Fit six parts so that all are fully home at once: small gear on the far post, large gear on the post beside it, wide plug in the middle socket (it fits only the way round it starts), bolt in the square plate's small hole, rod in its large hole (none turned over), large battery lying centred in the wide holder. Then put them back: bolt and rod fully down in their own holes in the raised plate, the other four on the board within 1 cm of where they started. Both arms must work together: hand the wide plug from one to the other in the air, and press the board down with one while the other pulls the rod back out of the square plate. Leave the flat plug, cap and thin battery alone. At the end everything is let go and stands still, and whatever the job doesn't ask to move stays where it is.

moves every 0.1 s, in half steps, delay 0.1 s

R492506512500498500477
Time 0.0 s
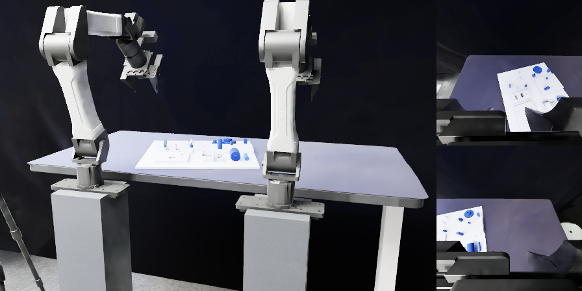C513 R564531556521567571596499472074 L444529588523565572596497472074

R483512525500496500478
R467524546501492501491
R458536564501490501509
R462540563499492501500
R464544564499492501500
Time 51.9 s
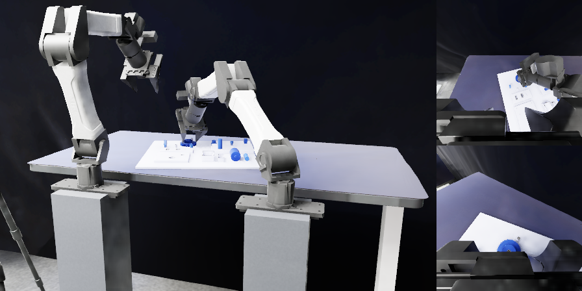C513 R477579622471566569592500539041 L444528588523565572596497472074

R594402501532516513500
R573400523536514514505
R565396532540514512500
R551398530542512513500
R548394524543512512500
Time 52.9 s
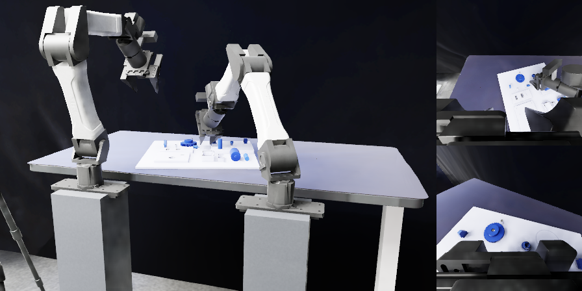C513 R491579615469556577594504534036 L444528588523565572596497472074

R569436528523520499500
R569436528520520499500
R569442528518520498500
R571448526518520498500
R572452527518522498500
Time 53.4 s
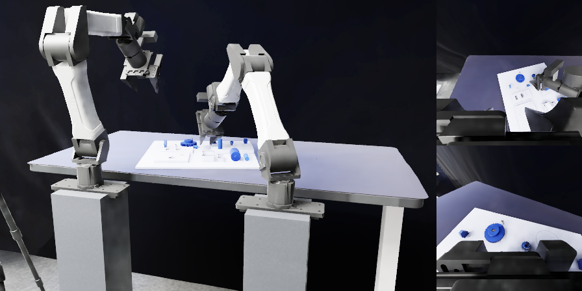C513 R491579615468554578594505535036 L444528588523565572596497472074

R572452527517522496500
R572452527515522495500
R572452527515522495500
R571452526515522495500
R571452526515522495500
R572452527515522495500
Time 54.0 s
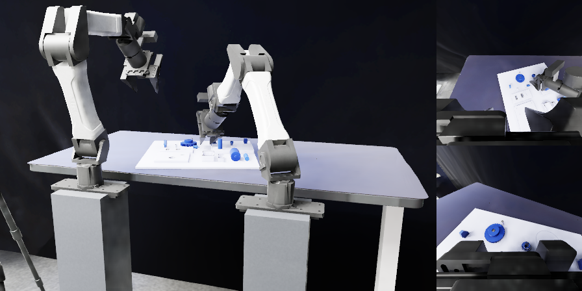C513 R491579615468553578593505535036 L444528588523565572596497472074

R572452527514522494500
R572452527514522494500
R561446522512520495500
R546440517512518495500
R530434511511514494500
R516426506510512492500
R506408503510510492500
R494390500510508492500
R499366501512508495500
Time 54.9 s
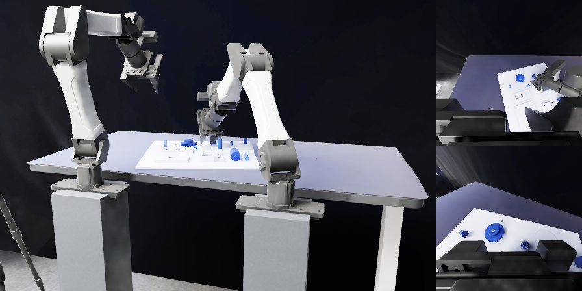C513 R493576614473557578595502531036 L444528588523565572596497472074

R496342504514504499500
R492354509519500503500
R489354509519498506500
R512382495517502505500
R540400485514508505500
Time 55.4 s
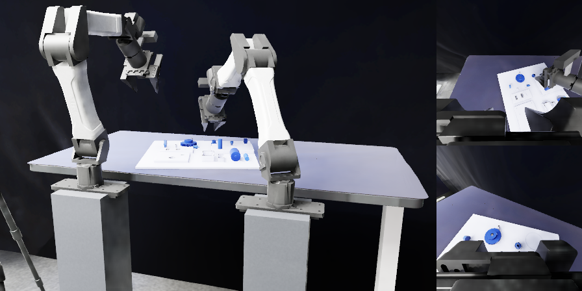C513 R495564614476557579596501529036 L444528588523565572596497472074

R564408477516512503500
R577418475516516503500 L503502503499504501460
R577426475516516503500 L507506504499506504460
R571432478517514505500 L512508505497510506465
R540432488519508506500 L512506505499508504487
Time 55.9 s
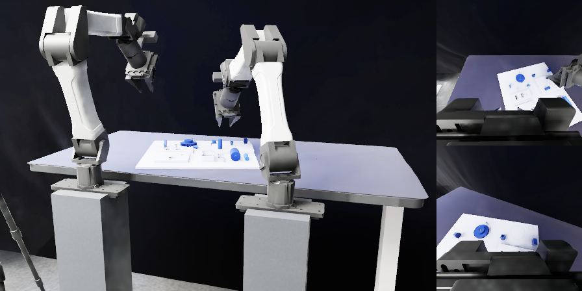C513 R512561607486559580598499517036 L444529589523566572596498471017

R541428494522508506500 L517508508497514506507
R545424495524510506500 L520508510498520509500
R560424487524512506500 L526510513498524511500
R544422496524508506500 L523506510499520507500
R545420500526510504500 L526506510499522510500
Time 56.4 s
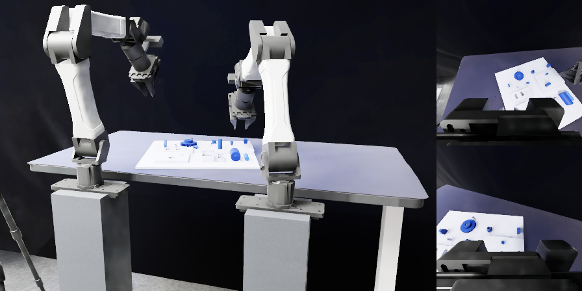C513 R526561601494560580600499508036 L447533590525569568593502463023

R545422498526508504500 L529506513498526511500
R556428489523510504500 L535510518498532514500
R569428487523514504500 L541520518495538517500
R570426488524514503500 L542524516493542520500
R544428496523508502500 L536518511494534516500
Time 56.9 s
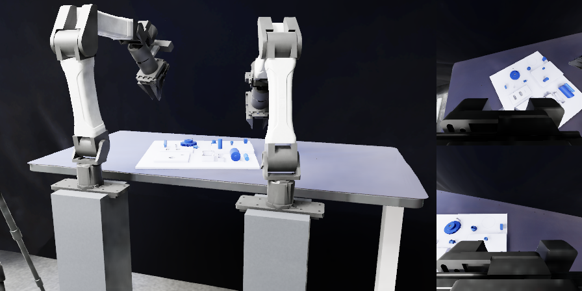C513 R541560596504559581600499496036 L453536594530573561585509447023

R533430500523504502500 L537518512495536517500
R528434501523502502500 L537522512494540519500
R524438500521502500500 L546526517493546523500
R519436503521500500500 L548532519491550525500
R502434513524496500500 L548536516490550526500
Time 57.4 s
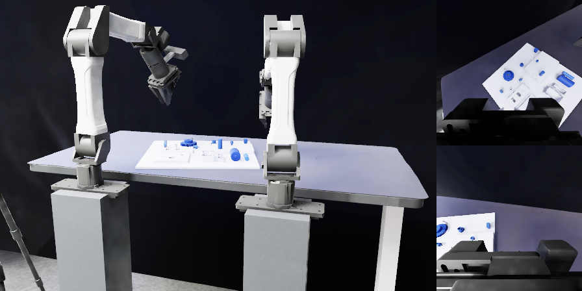C513 R551559593510559580599500488036 L461541598534580550568515429023

R491436513524494500500 L546534515491550525500
R485438516523492499500 L546532515491550525500
R484436518523492499500 L545532513490552526500
R485434519523492499500 L545534513490552526500
R485434519524492500500 L543536512490552526500
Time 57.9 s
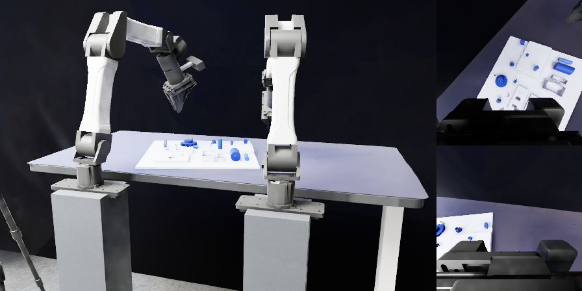C513 R551559592510558581599499488036 L470548603534587536542520411023

R487440518521494500500 L540538509487550526500
R488458513516496501500 L540538509487550526500
R490484508506496500500 L540538509487550526500
R496504502 L539540508486552528500
R499508499 L536546505486550530500
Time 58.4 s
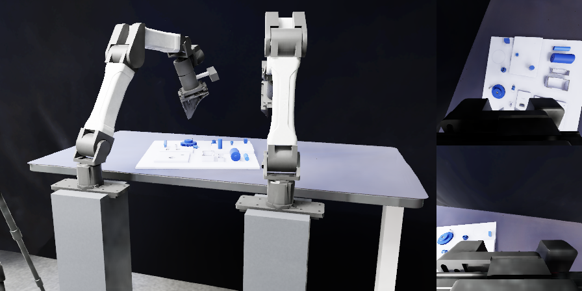C513 R550550595508549587600500491036 L480554608529593522511519402023

R499508499 L531552504486546533500
R499508499 L517564496489534539500
R501508499 L501568493492522541500
R501508499 L488552489495514533500
R500508500 L486544495499506528500
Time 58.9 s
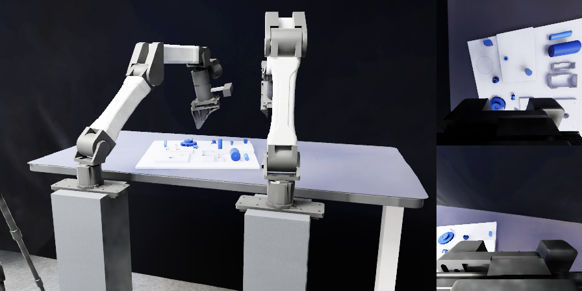C513 R550550595508549587600500491036 L487566608515598511487513402023

R500508500 L487534502503502524500
R500508500 L490536505504500522500
R500506500 L492534503502498518500
R501504501 L496532502501498517500
L496528502502498515500
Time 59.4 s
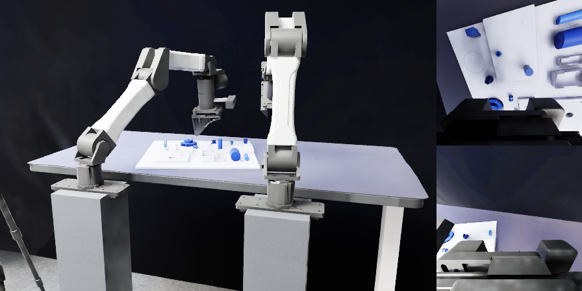C513 R550551594507551586600500491036 L485570608505599512484513402023

L496526502502498513500
L497526500502498513500
R500496503 L497524500501496511500
L497530500501496511500
L497532500501496511500
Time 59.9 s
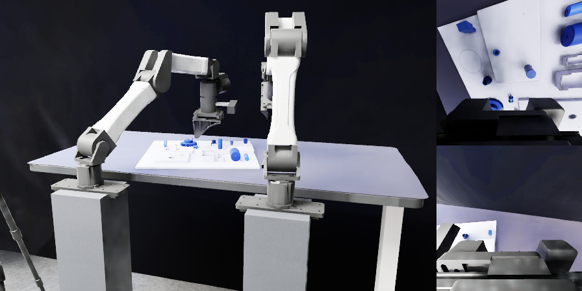C513 R550551595507551586600500491036 L485573608499599513484513402023

L499522501502498510500
L500516500502498507500
L500516500
L500516500
L500516500
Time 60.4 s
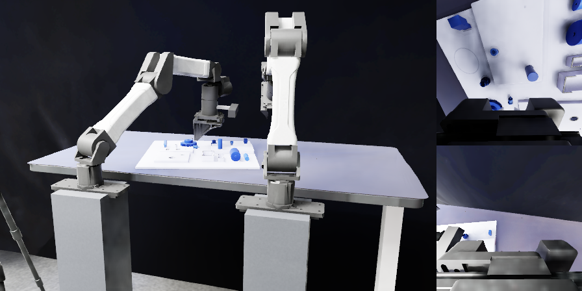C513 R550551595507551586600500491036 L484574608497599514484513402023

L500516500
L501514501
L501512501
L501504501
L500496503
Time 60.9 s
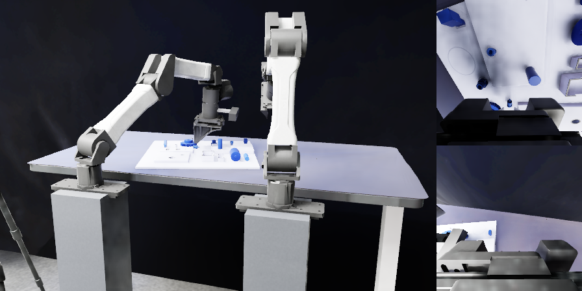C513 R550551595507551586600500491036 L484577608494599513485512402023

L502492504
L503492503
L501492501
L501492501
L501492501
L501492501
L501492501
L501492501
L501492501
L500494500
L499496499
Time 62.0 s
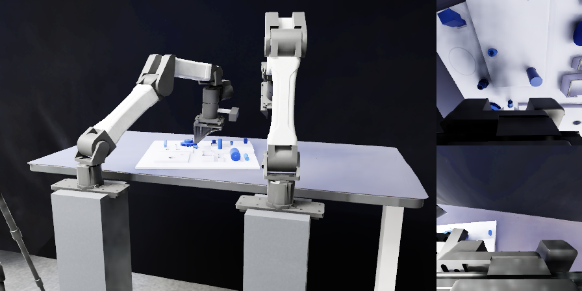C513 R550551595507551586600500491036 L484577609495599514485513402023

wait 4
L497506500
L497514500501502501500
L497514500
L497516503
L499516504503504500500
L499514504
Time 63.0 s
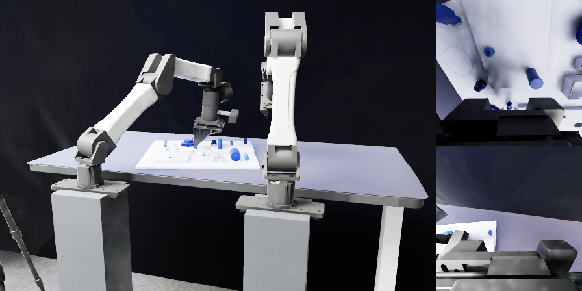C513 R550551595507551586600500491036 L484579608495599513485513402023

L499514504
L502510507
L500512506
L499512504
L499508501
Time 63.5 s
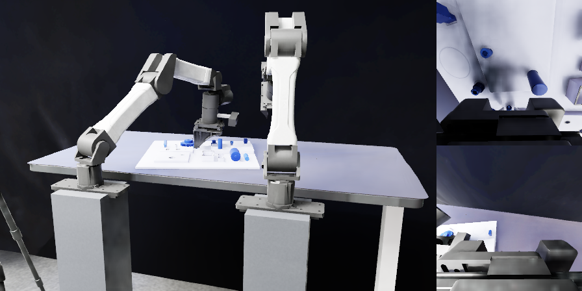C513 R550551595507551586600500491036 L484581608495599514484513402023

L499504501
L499504501
hold
hold
hold
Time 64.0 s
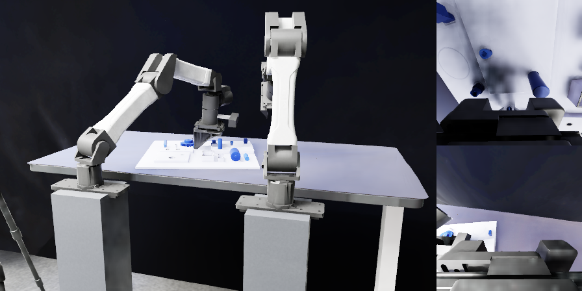C513 R550551595507551586600500491036 L484582609495599514484513402023

hold
hold
hold
hold
L499500499500500500487
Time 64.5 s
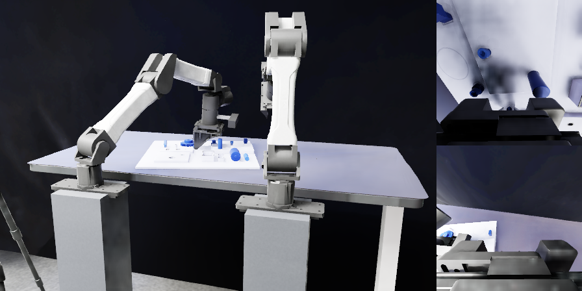C513 R550551595507551586600500491036 L484582609495599515483513402023

L499500499500500500487
L500500500500500500494
hold
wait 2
L500500500501500499490
L500500500501500499490
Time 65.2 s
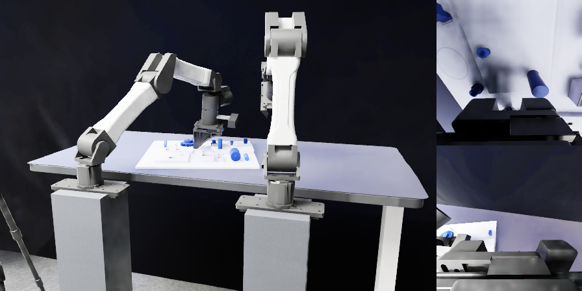C513 R550551595507551586600500491036 L484582609495599515483514402010

L500500500500500500491
L500500500500500500491
L500500500500500500491
L500494500
L500488500
L499484501500496494491
L496480502501494490491
L493478502500492482491
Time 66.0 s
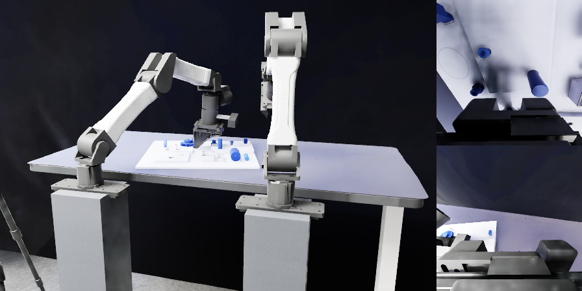C513 R550551595507551586600500491036 L484581609496599515483514403010

L493478499503490473491
L493484502503486467491
L496492504502484462491
L506500508504484460491
L513506506504484460491
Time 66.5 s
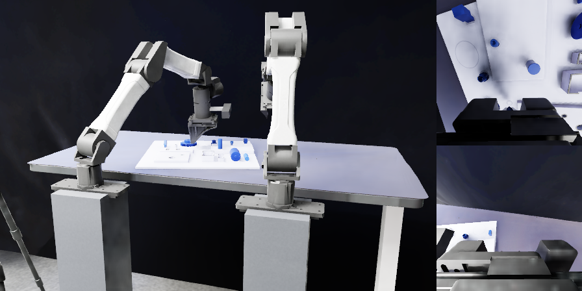C513 R550551595507551586600500491036 L480577608509598518492519402010

L517506508504484460491
L520504507504484460491
L517502508503484457491
L515500508503484457491
L515498508503484457491
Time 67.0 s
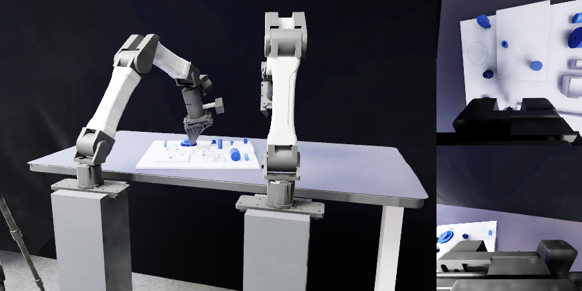C513 R550551595507551586600500491036 L480578608527594522505521402010

L516496509505486459491
L518496510505486459491
L517496508504486460491
L516498509504486460491
L515496508502486459491
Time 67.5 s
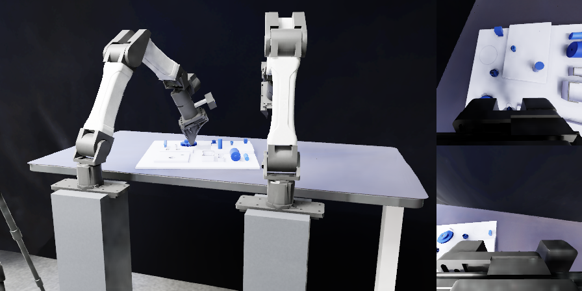C513 R550551595507551586600500491036 L480578608543586528518522404010

L515496508503486457491
L515494508503486457491
L515492508505486459491
L516490509505488459491
L515488511505488459491
